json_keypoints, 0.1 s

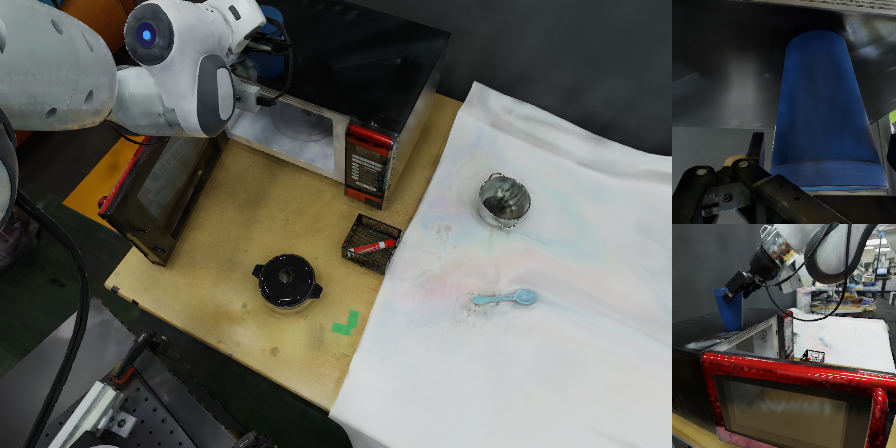R 734 312 378, 71 29 -64, -37 93 1, 89. Camera 297 -242 955, 35 29 -89, 64 -77 0
{"arm": {"points": [648.3, 276.9, 454.1, 754.3, 261.7, 377.4, 713.7, 362.5, 378.3]}}

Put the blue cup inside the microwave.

{"arm": {"points": [667.7, 285.3, 444.9, 774.3, 270.4, 369.0, 732.9, 371.3, 369.3]}}
